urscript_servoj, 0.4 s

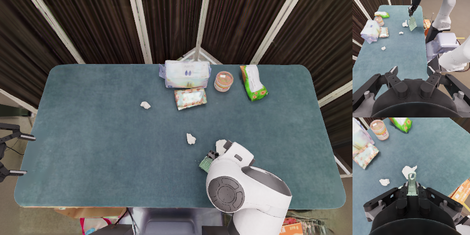R joints 57 -39 -53 -170 -79 134 64, 346 -212 150, 34 -23 -91, -61 -79 -3, 20. L joints 0 -28 36 -140 -14 99 78, 325 378 319, 1 -56 -83, -100 -3 0, 85. Camera 234 -36 850, 37 0 -93, 2 -100 0
servoj([0.9900, -0.6756, -0.9167, -2.9721, -1.3789, 2.3369, 1.1097]) # right
rq_move(194) # right
servoj([-0.0031, -0.4905, 0.6203, -2.4449, -0.2417, 1.7352, 1.3528]) # left
rq_move(0) # left

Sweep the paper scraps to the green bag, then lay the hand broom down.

servoj([1.0371, -0.4715, -1.0922, -2.8026, -1.4316, 2.4716, 1.0288]) # right
rq_move(255) # right
